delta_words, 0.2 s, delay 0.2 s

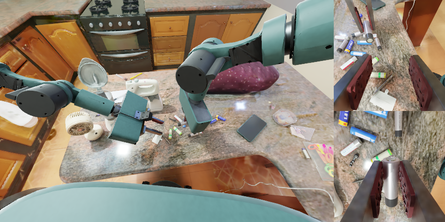R 83 398 210, 0 100 0, 22 0 -98, 13. L -26 364 171, 82 57 -8, -9 0 -100, 34. Base. Head 5 57. Camera 523, 0 83 55, 100 -1 0

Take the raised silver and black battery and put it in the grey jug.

R left 46 up 16 near 39 cw 17 close 13 L right 0 tipaway 0 close 1 B500500500 E500500
